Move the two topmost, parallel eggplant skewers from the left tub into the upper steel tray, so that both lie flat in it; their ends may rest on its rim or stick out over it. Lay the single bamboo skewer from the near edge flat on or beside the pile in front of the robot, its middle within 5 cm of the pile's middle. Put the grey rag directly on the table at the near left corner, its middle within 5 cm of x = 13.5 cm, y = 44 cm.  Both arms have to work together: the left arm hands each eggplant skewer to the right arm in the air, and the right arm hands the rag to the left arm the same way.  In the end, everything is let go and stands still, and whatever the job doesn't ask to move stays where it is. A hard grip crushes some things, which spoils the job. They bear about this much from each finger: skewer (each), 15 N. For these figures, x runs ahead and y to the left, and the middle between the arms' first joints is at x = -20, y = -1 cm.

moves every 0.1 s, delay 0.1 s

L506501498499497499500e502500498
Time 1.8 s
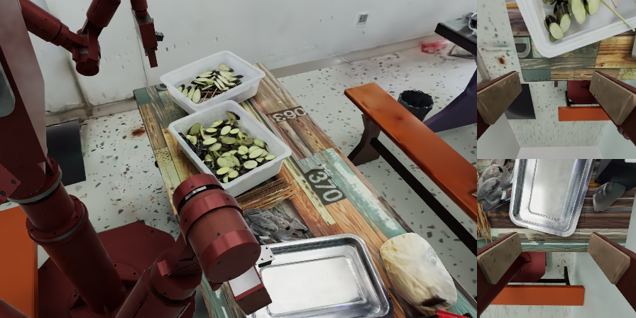C545 R502646318522597510536502407074e454632281 L428643511501600500535500406074e382625508

R502499500 L522505494495488495500e505502493
R502499500 L541508489491477491500e510503485
L556511486488469489500e514504479
R502499500 L565512486485464488500e517503474
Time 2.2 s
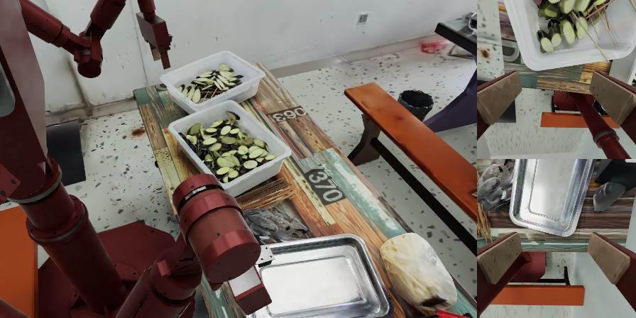C545 R502646318522597511537502407074e453632281 L440645508511599493557488419074e384625503

L566513486484462489500e517503472
L562513487484464491500e516501473
L553512488485469494500e514500475
L540510490487477496500e511499480
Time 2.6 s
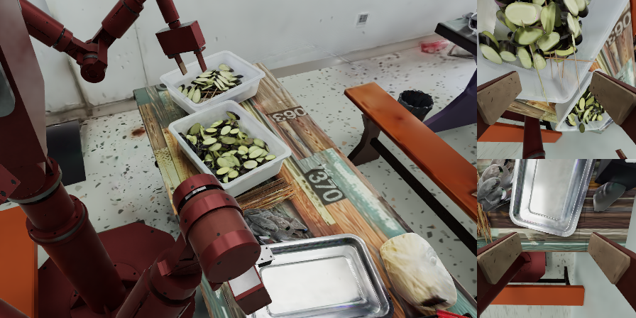C545 R502646318522597511537502407074e453632281 L464650503531594483585465461074e390626493

L524507493492487497500e506500488
L509503497497495499500e502500496
L502501499
hold
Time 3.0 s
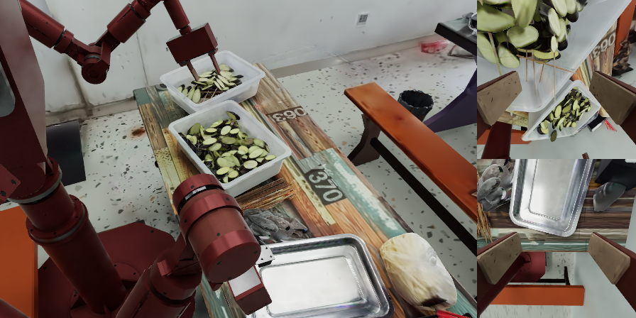C545 R502646318522597511537502407074e454632281 L475653500539590480590458486074e394626488

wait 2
R502501513502497499500e500501507
R505502550506489497500e502503526
R505500596510479494500e503504549
R500492633513472491500e503501566
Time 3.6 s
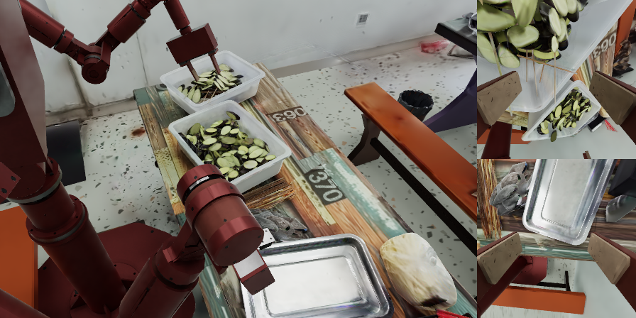C545 R504647327523596516543504410074e454632285 L475653500539590480590458486074e394626488

R487479654515468487500e501495575
R471467656515467484500e497490575
R459460641513469483500e495486567
R457462610510475485500e494485552
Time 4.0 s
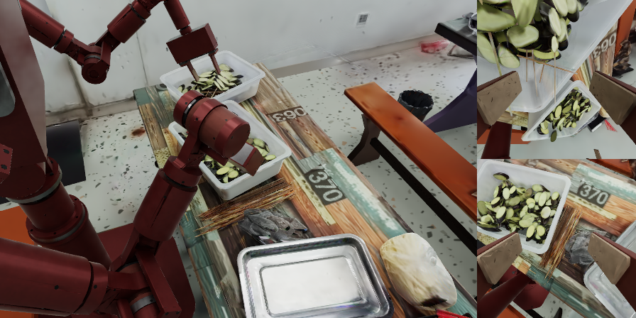C545 R497637394526583549583507444074e454630316 L475653500539590480590458486074e394626488

R469474566507485490500e495490532
R487490524503494496500e497496511
R498498504
hold
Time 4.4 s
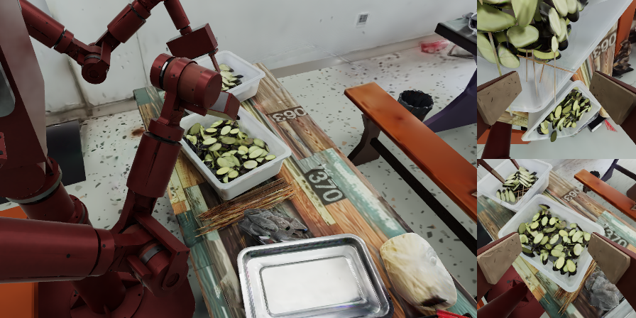C545 R487628418525575561592500461074e452626329 L475653500539590480590458486074e394626488

hold
hold
R500500500500500500460 L500500500500500500460
R500500500500500500460 L500500500500500500460
R500500500500500500476 L500500501500500500461
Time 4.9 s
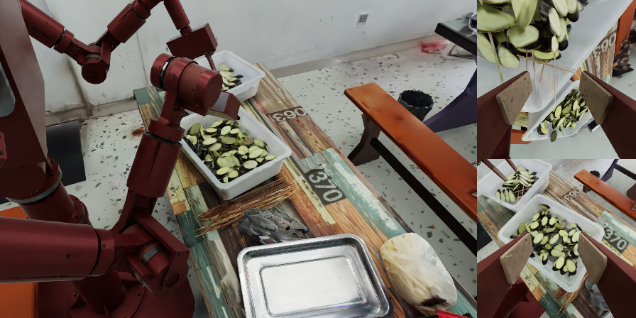C545 R487628418525575561592500461044e452626329 L475653500539590480590458486044e394626488

R500500500500500500488 L500500501500500500473
L500500500500500500490
hold
hold
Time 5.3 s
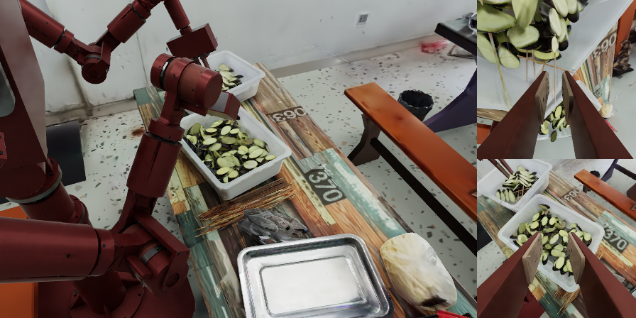C545 R487628418525575561592500461027e452626329 L475653500539590480590458486012e393626487

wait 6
L505514492e497503494
L514540477500501500500e491508483
L513546473500502500500e490508481
L505525485e495504489
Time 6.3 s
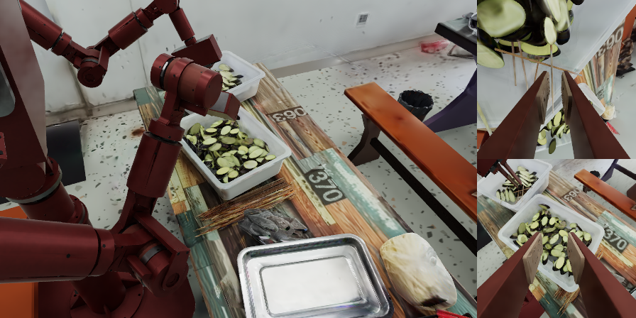C545 R487628418525575561592500461026e452626329 L479662494539590479589458485011e392628484

L501506497
hold
hold
hold
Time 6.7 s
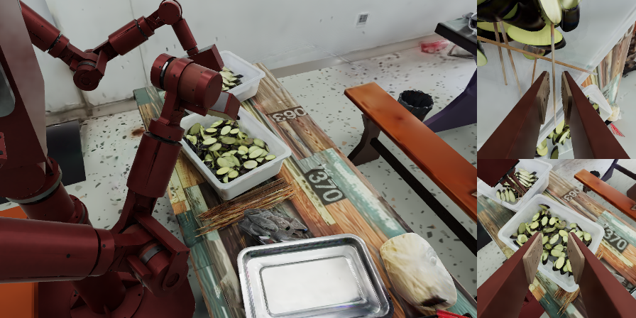C545 R487628418525575561592500461026e452626329 L480666492539590479589458484011e391629482

L500500500500500500494
L500500500500500500494
hold
hold
